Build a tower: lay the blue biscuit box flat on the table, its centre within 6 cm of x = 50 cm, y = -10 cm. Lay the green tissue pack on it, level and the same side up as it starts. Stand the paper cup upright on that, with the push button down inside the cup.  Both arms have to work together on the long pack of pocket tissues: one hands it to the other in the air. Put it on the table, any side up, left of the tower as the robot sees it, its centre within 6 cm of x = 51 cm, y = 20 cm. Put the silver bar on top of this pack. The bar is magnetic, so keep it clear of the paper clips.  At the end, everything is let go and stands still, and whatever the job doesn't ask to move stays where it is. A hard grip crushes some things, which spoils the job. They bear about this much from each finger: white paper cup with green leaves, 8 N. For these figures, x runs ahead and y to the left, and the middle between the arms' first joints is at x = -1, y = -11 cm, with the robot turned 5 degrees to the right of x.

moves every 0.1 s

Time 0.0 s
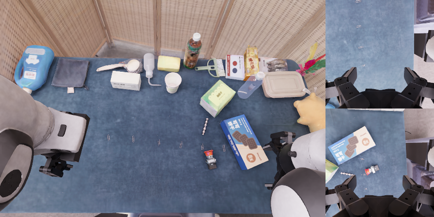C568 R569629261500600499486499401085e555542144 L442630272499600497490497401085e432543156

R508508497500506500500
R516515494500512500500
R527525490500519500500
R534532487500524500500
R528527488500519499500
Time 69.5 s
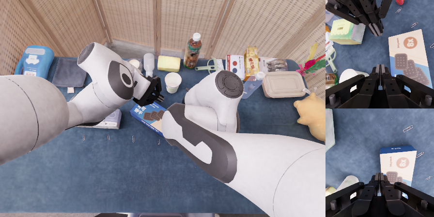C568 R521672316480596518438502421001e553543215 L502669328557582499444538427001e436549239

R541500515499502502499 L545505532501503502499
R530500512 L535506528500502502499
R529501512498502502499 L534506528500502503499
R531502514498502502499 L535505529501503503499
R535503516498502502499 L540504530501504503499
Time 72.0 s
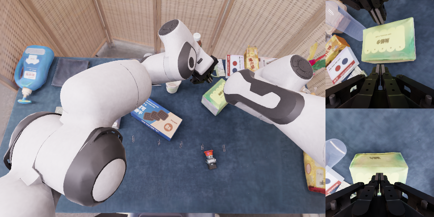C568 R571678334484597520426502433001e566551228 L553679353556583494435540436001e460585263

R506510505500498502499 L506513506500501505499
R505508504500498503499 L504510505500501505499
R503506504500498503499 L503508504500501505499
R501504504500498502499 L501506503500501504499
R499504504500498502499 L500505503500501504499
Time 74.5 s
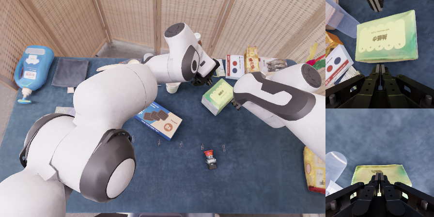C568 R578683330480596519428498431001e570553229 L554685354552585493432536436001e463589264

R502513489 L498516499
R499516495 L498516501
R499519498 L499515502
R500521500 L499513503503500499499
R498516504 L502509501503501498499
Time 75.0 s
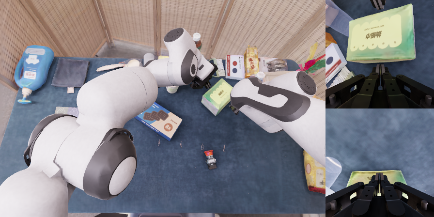C568 R577688328480596519428498431001e570554230 L554690352551585492432534435001e463592265

R497511507 L505505498503501498499
R494505511 L509503496503500498499
R492502515 L513501493503500498499
R492501516 L514501491503500498499
R492502516 L513501490503500499499
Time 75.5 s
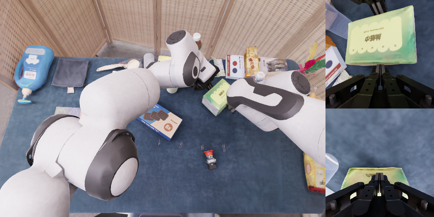C568 R575690330479596519429498430001e570555232 L556691351552585491432535436001e464592265

R493503513 L510502491503499499499
R494503512 L508502491
R495502510 L506500491
R495500510 L506498490
R495497509 L506495490
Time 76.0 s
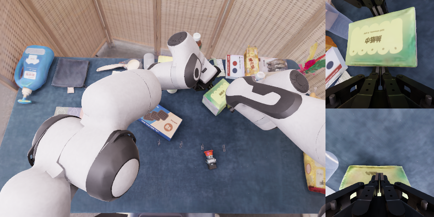C568 R574690331479596519428498430001e570556233 L557691351552585493432536436001e465592264

R495494509 L506492490
R495491509 L506489489
R495489508 L506486489
R495489507 L506488488
R494490506 L505490488
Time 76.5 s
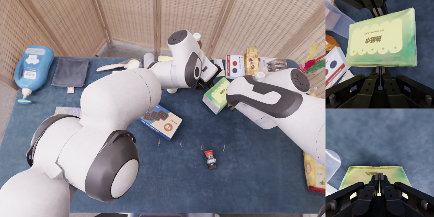C568 R575689332479596520428499431001e570556232 L557689352552585494433537436001e464591264

R494492505 L505493487
R493492504 L505495486
R493493504 L505495486
R494493504 L505495486
R494494504 L505496486
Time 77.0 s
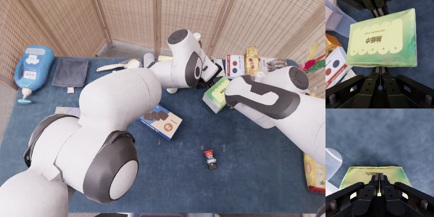C568 R575688332481596520427500431001e569555232 L557688352552585495433538436001e464590264

R495496503 L505499485
R495498503 L505503485
R495499503 L505505485
R494499503 L505505485
R495499503 L505505486
R495499503 L505505486
R495499503 L505505486
R495499503 L505505486
R495499503 L505505486
R495499503 L505505486
R494495504 L506501485
R494491504 L506497485
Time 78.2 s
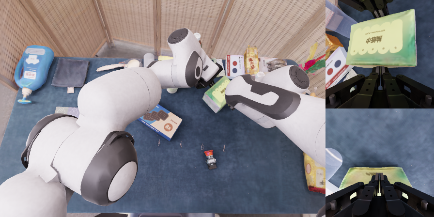C568 R574687332481596519427500431001e569555231 L557686352552585496433538436001e464588263

R494481504 L506488485
R494473504 L506480485
R491464503 L503471483497501499499
R489458501 L500465480497501500499
R478460494500498501499 L488467472496500500499
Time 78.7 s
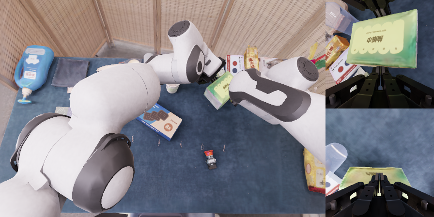C568 R574679333482596519427500431001e567552228 L557678353553585499434540436001e463584261

R469464488500497501499 L478471464495500500499
R460476481501496500499 L468482457494499499499
R455485477501496500499 L463491452494498499499
R456492477501496500499 L465498452496498499499
R456495477502496500499 L466500452497498499499
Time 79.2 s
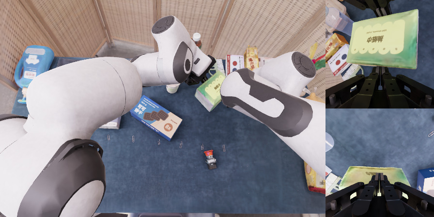C568 R561669327479596516431498427001e563545219 L543669346551586499437537432001e455568255

R457495478502496499499 L467500452498498498499
R459494480503496499499 L469499454498498498499
R457494482504496499499 L467498455499498498499
R456494484504496499499 L466497457499498498499
R457494486504497499499 L468498458499498498499
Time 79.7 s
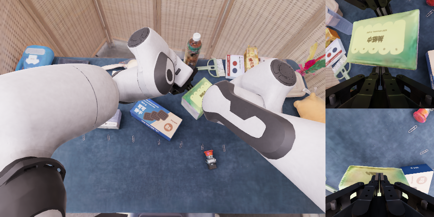C568 R546669318479597514436497423001e559542214 L528668337552586501441537428001e447558247

R455495488504497500499 L466498461499498498499
R454496490504497500499 L466499463499498499499
R456496492504497500499 L468499465499498499499
R454497495505497500499 L467500468499498498499
R453497497505497499499 L467501470499498498499
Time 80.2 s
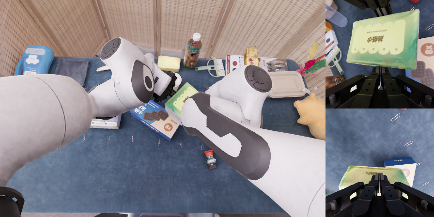C568 R530668313478597512440496420001e556541210 L511668331552586504445537425001e441550239

R455498499505497499499 L469501472
R454499501505497500499 L469502474499499498499
R457500502505497500499 L472503476
R461501503504498500499 L477503477499500498499
R473502506504499500499 L490502480
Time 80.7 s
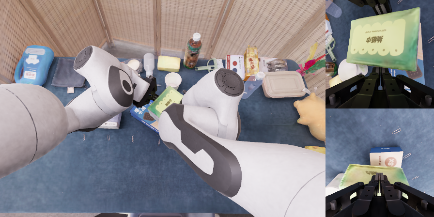C568 R516667310478597512444497417001e552541210 L496669327551586507448537423001e438546234

R477505508504500501499 L494502482499501497499
R481507509504500501499 L497502484499502497499
R480509510504500501499 L497504485499502497499
R480509510504500501499 L498504486498502497499
R483509511504500501499 L500503487498502497499
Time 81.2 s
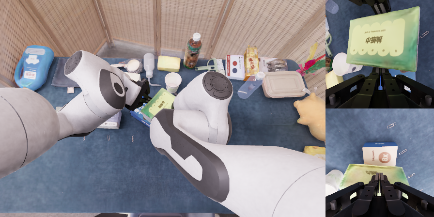C568 R509668309478597512445498417001e551541210 L489670325550586508449537422001e436545232

R484508512504500501499 L502503487499502497499
R485508512504501501499 L503502488499503497499
R485509512503501501499 L503503488499503497499
R484509512503501501499 L503503489499503497499
R486508513503501501499 L504502489499502497499
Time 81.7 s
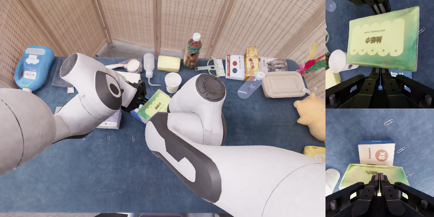C568 R506670308478597512445498417001e550542211 L486672325550586508449537422001e435545232

R489507514504501501499 L507501490499502497499
R491506514504500501499 L509500490499502497499
R492505514504500501499 L511499490499503497499
R492504513504500501499 L511499490499503497499
R492504514504501501499 L511499491499503497499
R492504513504501501499 L511499491499502497499
R492504513504501501499 L511499491499502497499
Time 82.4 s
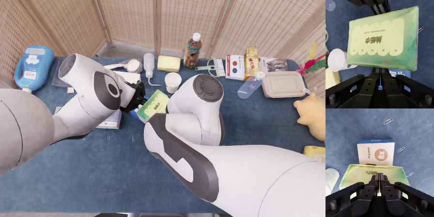C568 R506671308478597512445498417001e550542212 L485672324550586508449537422001e435545232

R492504513504500501499 L511499491499502497499
R492504513504500501499 L511499491499502497499
R492504513504500501499 L511499491499502497499
R492504513504500501499 L511499491499502497499
R492504513504501502499 L511499491499502497499
R492504513504501502499 L511499491499502497499
R492509513504501502499 L511504490499502497499
R492513513503501502499 L511508490499503497499
R492517513503501502499 L511512491499503497499
R492519513503500502499 L512516492499502497499
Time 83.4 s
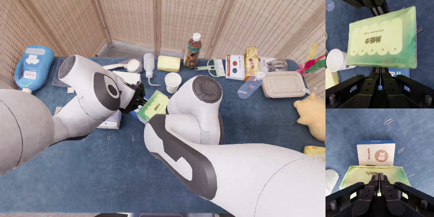C568 R506672308479597512445498417001e550543213 L485673324550586507449536422001e435545232

R492518513504500502499 L512516493499502497499
R492515513504500502499 L513516494499502497499
R492512513504500502499 L513514495499502497499
R492509513504500502499 L514512495499502497499
R496506511504500502499 L510509498499502497499
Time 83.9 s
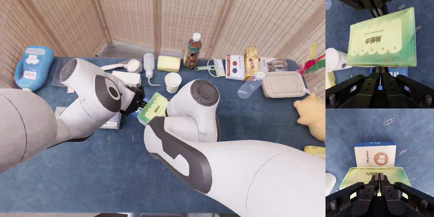C568 R506677308479597511444498417001e549544216 L484676323550586507449536422001e434546234

R500504508504500502499 L506508502500502497499
R506503504504500502499 L501507506500502497499
R511503500504500502499 L496507510500502497499
R515504496504500502499 L494506512500502497499
R518504493503500501499 L492505515500502497499
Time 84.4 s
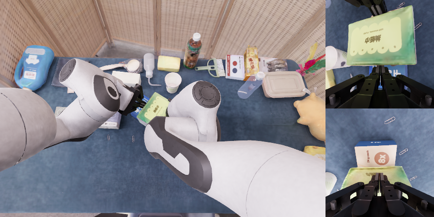C568 R506677308478597513444498417001e549544216 L483677324550586507449536422001e434546235

R525496488 L490495518499502497499
R530488484 L488485520499502497499
R536487480500504498540 L489475527500502497499
R541488475498508497540 L490467532
R540492474496510496540 L493467531
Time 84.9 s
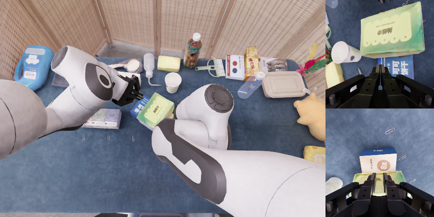C568 R512674305478597514442499419014e551542211 L480672330552585507449537423001e433547235

R539498475494512495537 L503473534498501499499
R538502477493513494528 L512481537497501499499
R537505479492515494519 L519487541497500499499
R529506484494511495509 L517497535497500498499
R530506484494512495500 L519507537492499497540
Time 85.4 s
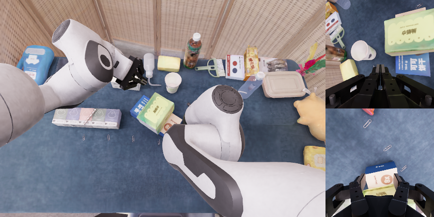C568 R522673300485599509430496429052e553540206 L484661341552585507449537422001e434548237

R532507482493514495500 L519515540487497497540
R532506482493514495500 L517516540486497497540
R537506480492516494500 L517521542482495496540
R540506478491519493500 L517526541479494496540
R544507476490521492500 L517531541476493496540
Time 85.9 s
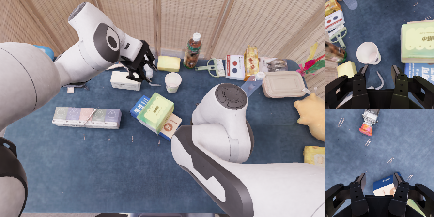C568 R532675295494600500416495446052e554539205 L492664351555583493456521413046e434559250

R545507475489522492500 L517535541475492496540
R544509475489522492500 L521541535479493496534
R542511476490521492500 L523545529483494497525
R533510481492516494500 L519540522488497498516
R527516484494512495500 L514532515492499499507
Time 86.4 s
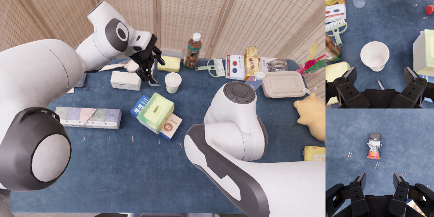C568 R544677288501599489405498469052e556539205 L501675358560577479464502407085e437577264

R522521485495510497500 L509523511496500499500
R519525486495508497500 L504517509
R518526487496506498500 L501514507
R516523489497505498500 L500512506
R514521492498503499500 L499511505
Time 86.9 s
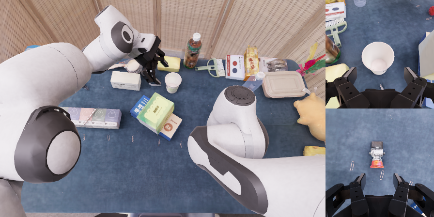C568 R548682284503599483402499478052e556540208 L504679358560576477464500407085e438582266

R511519494 L498510506
R510519496 L497509506
R509519496 L496509506
R509520496 L496509506
R509518496 L496509506
